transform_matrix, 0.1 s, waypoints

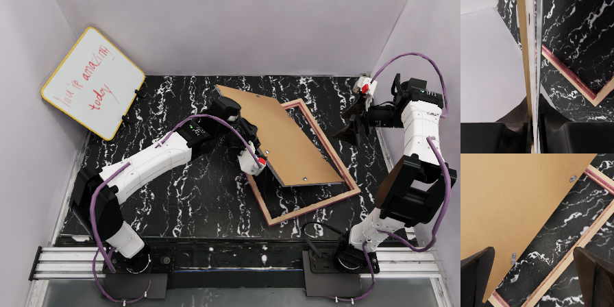R 346 -295 234, 40 79 -46, 89 -46 -3, 86. L 313 -37 244, 31 -75 -59, -32 51 -80, 5. Camera -189 33 957, 51 0 -86, 0 -100 0
right matrix: 0.233 0.888 0.397 0.346 0.400 -0.459 0.793 -0.295 0.886 -0.026 -0.462 0.234; gripper: 0.086
left matrix: -0.898 -0.316 0.305 0.313 -0.432 0.506 -0.747 -0.037 0.081 -0.803 -0.591 0.244; gripper: 0.005

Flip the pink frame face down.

right matrix: 0.230 0.887 0.401 0.346 0.403 -0.462 0.790 -0.295 0.886 -0.020 -0.463 0.234; gripper: 0.087
left matrix: -0.931 -0.230 0.282 0.321 -0.360 0.465 -0.809 -0.059 0.054 -0.855 -0.515 0.242; gripper: 0.000
